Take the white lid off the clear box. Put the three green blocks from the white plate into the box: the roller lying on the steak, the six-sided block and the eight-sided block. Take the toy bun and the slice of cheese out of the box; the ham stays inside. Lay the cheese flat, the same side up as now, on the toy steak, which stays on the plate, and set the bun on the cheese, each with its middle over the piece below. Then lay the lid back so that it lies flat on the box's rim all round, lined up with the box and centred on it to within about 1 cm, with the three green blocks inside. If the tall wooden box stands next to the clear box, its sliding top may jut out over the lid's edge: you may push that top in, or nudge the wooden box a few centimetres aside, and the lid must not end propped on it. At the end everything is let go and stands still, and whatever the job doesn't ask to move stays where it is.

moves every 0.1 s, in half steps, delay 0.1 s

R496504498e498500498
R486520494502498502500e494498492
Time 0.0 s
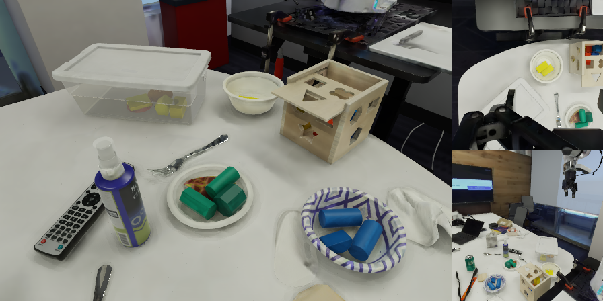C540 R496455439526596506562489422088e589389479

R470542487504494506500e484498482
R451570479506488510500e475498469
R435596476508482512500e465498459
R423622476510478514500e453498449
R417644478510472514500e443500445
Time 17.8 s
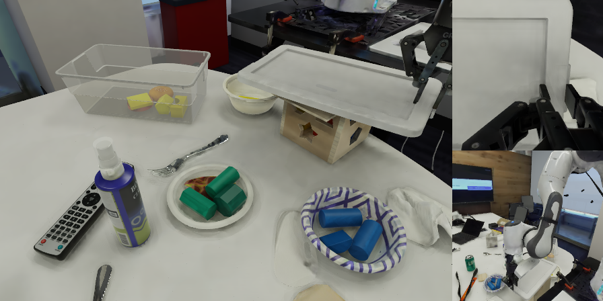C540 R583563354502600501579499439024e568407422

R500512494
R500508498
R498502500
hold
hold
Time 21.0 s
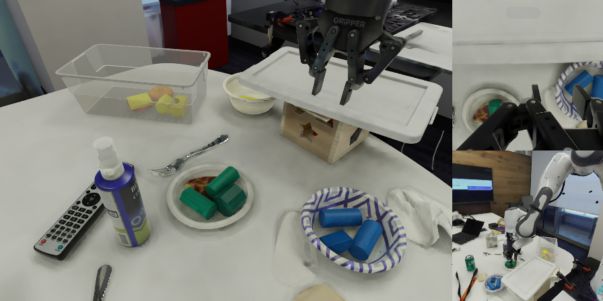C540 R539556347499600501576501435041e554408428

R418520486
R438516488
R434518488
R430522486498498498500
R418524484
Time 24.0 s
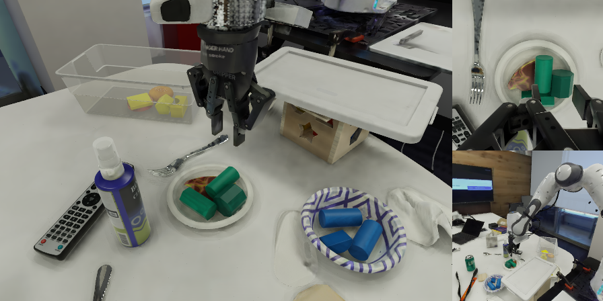C540 R502570341500600500576500435041e536428422

hold
R504528506500504500506
R504558510500508500506
R504556510500508500500
R500574504500508502500
R494576494498508504500
R492576488496506506500
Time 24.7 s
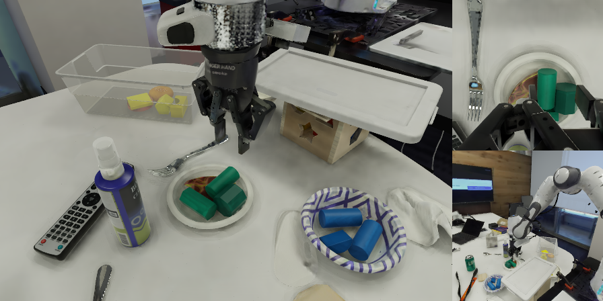C540 R503578344503600502575499434047e534431421

R490562484496506506500
R488556484496504508500
R486548484498504508500
R486544484498504508500
R488538484498502508500
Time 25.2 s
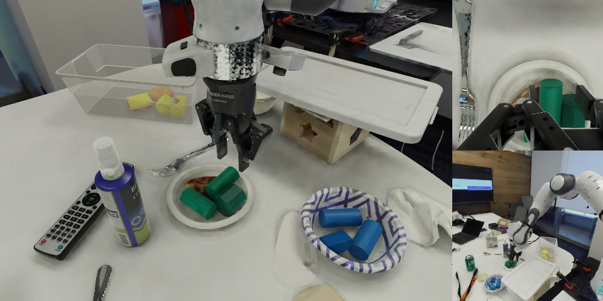C540 R504587345504600502574498432047e533438418

R488534484496502508500
R486530486496502508500
R486530488498502510500
R486526488498502510500
R488524488498502510500
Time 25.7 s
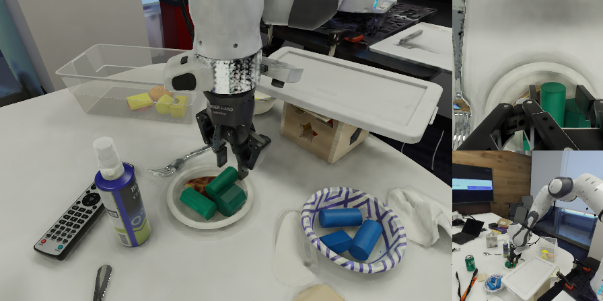C540 R504592344504600501573498432047e532441417

R488524488498502508500
R488520488496502508500
R488516490496502508500
R488514490498502508500
R488512490498502508500
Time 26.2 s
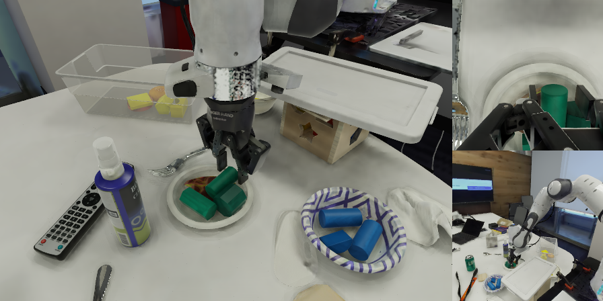C540 R504594344504600501573498432047e532443416

R488510490498502508500
R488510490498502508500
R492508492498500508500
R496506494
R498504496
